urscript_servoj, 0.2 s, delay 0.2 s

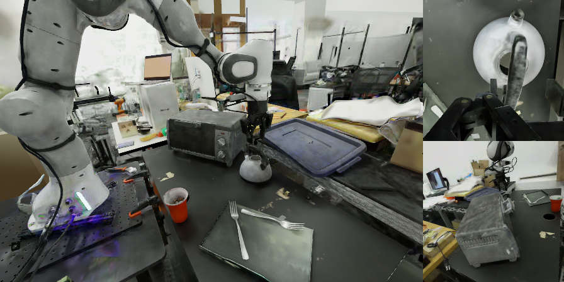R joints -6 28 -10 -103 5 131 73, 629 -170 181, -1 0 -100, 100 -5 -1, 56. Camera 176 -647 485, 42 80 -42, 86 -50 -8
servoj([-0.1106, 0.4850, -0.1717, -1.8010, 0.0832, 2.2874, 1.2803])
rq_move(95)

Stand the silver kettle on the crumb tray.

servoj([-0.1116, 0.4759, -0.1724, -1.7998, 0.0868, 2.2783, 1.2830])
rq_move(96)
